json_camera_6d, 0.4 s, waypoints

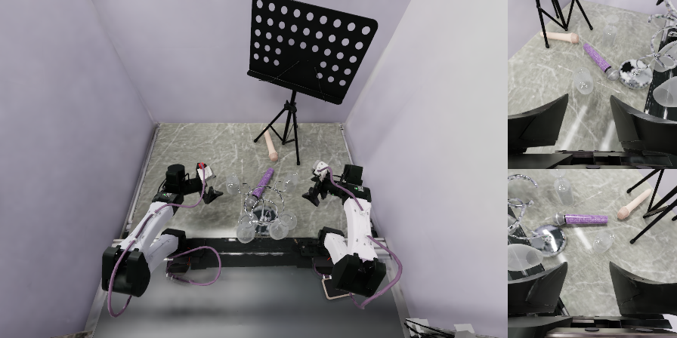R 229 74 880, -72 -16 67, 53 -75 39, 84. L -157 65 900, 83 -19 53, 45 79 -42, 83. Camera 969, 2 -53 -85
{"right": {"position": [0.229, 0.074, 0.880], "rotation": [-0.439, -0.643, -0.628, 0.533, -0.749, 0.394], "gripper": 0.084}, "left": {"position": [-0.157, 0.065, 0.900], "rotation": [0.335, -0.585, -0.738, 0.448, 0.788, -0.422], "gripper": 0.083}}

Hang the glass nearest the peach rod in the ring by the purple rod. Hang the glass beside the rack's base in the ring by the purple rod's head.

{"right": {"position": [0.200, 0.142, 0.724], "rotation": [-0.533, -0.679, -0.504, 0.525, -0.733, 0.433], "gripper": 0.084}, "left": {"position": [-0.129, 0.111, 0.746], "rotation": [0.423, -0.742, -0.520, 0.633, 0.653, -0.416], "gripper": 0.084}}
